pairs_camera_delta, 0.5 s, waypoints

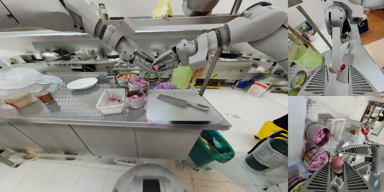R 64 -151 431, -80 19 56, -58 -49 -65, 32. L 44 -152 429, 82 40 41, -16 85 -51, 60. Base. Camera 1209, -2 -84 -54

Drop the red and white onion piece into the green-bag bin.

R: position x=+47 y=-19 z=-36 rotation rx=+0.1 ry=+0.3 rz=-0.1 grip=-4 | L: position x=-51 y=-28 z=-25 rotation rx=+0.5 ry=-0.2 rz=-0.1 grip=+1 | base forward=+0 left=+0 turn_left=+0.0
